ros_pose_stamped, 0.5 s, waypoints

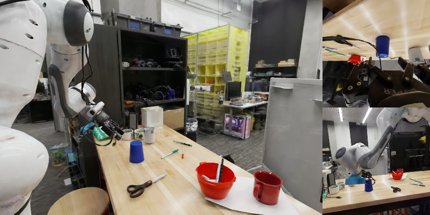R 523 206 130, 39 -62 -68, 80 59 -8, 87. Camera -54 -407 446, 82 53 -20, 54 -84 -1
pose: {position: {x: 0.5235, y: 0.2058, z: 0.1301}, orientation: {x: 0.400, y: 0.824, z: -0.212, w: 0.340}}
gripper: {position: 0.0874}

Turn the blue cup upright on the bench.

pose: {position: {x: 0.5512, y: 0.1656, z: 0.0734}, orientation: {x: 0.446, y: 0.767, z: -0.233, w: 0.399}}
